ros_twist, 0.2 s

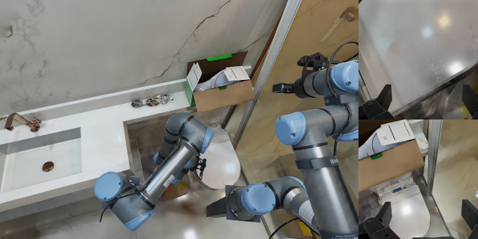R 376 -376 446, 51 -2 -86, -2 -100 1, 87. L 300 -112 -331, 30 -34 -89, -90 20 -38, 87. Camera -113 24 1046, 48 2 -88, 8 -100 2

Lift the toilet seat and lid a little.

right_twist: {linear: {x: 0.000, y: 0.000, z: 0.000}, angular: {x: 0.00, y: 0.00, z: 0.00}}
right_gripper: {position: 0.087}
left_twist: {linear: {x: -0.156, y: -0.013, z: -0.126}, angular: {x: -0.11, y: -0.42, z: -0.33}}
left_gripper: {position: 0.088}
